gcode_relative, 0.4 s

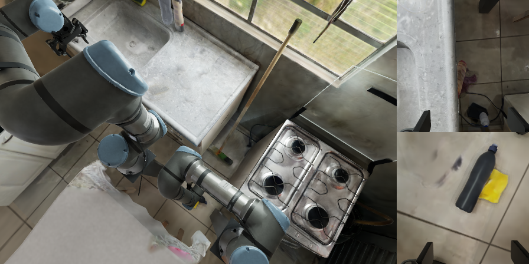R 74 47 291, -20 -5 -98, -86 -47 21, 87. L 220 705 1143, 1 2 -100, -100 3 -1, 88. Camera 91 -25 1821, 22 17 -96, 61 -79 0

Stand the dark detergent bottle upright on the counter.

T1 G91 G1 X-23.2 Y-49.7 Z-99.5 A-3.4 B-0.2 C-12.6 S87.3
